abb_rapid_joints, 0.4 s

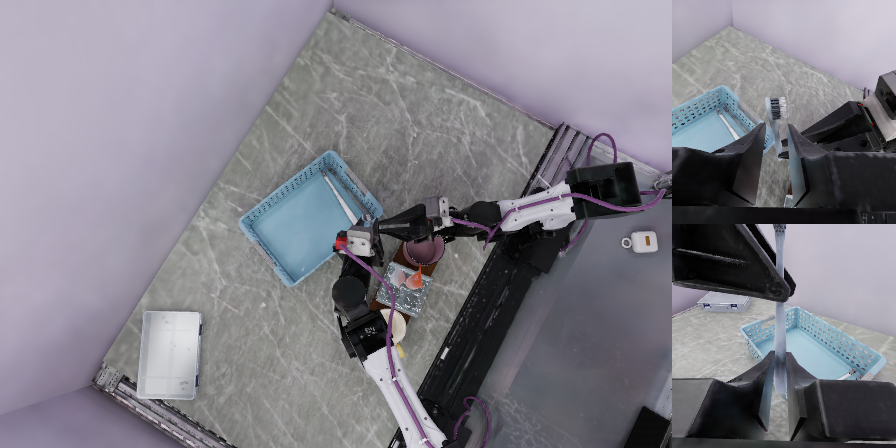R joints 38 85 22 72 6 -1, 330 -70 200, 84 52 17, 53 -85 0, 13. L joints -33 97 72 14 37 -8, 358 -52 267, 33 -93 -14, -90 -36 24, 26. Camera 337 130 1233, 8 -15 -99, -86 -50 1
T_ROB_R: MoveAbsJ [37.9,84.5,21.6,72.2,5.6,-0.8], vmax, fine, tool0;
T_ROB_R: g_MoveTo 13.2;
T_ROB_L: MoveAbsJ [-32.6,97.0,71.7,14.5,37.1,-7.9], vmax, fine, tool0;
T_ROB_L: g_MoveTo 26.1;

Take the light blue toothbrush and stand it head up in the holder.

T_ROB_R: g_MoveTo 0.0;
T_ROB_L: MoveAbsJ [-32.6,97.0,71.9,13.8,37.3,-8.3], vmax, fine, tool0;
